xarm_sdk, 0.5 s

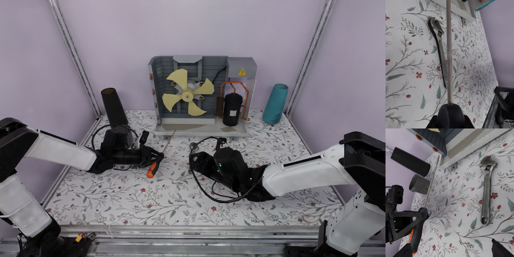R 262 -42 136, 71 58 -40, 14 -68 -72, 81. L 308 121 100, 38 -81 -45, -26 -56 78, 24. Camera -176 -38 661, 77 4 -64, 4 -100 -1
right.set_servo_cartesian([262.4, -42.2, 135.5, -119.1, -34.4, -33.6])
right.set_gripper_position(738)
left.set_servo_cartesian([307.8, 120.6, 100.2, 119.9, -25.1, 11.6])
left.set_gripper_position(222)

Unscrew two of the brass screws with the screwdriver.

right.set_servo_cartesian([260.1, -21.6, 165.5, -100.5, -20.1, -59.1])
right.set_gripper_position(733)
left.set_servo_cartesian([348.0, 80.1, 152.7, 101.7, -16.0, 31.8])
left.set_gripper_position(0)
